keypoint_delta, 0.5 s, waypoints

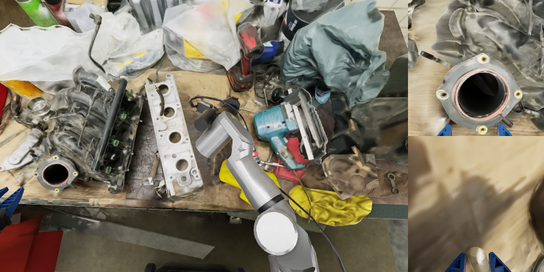R 106 739 388, 23 73 65, 26 -69 68, 16. L -423 492 55, -1 70 71, 100 0 2, 30. Camera 756, 0 94 35, 100 0 0

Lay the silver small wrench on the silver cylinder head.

R487500499497499502495505496 L500500500496500500505500500
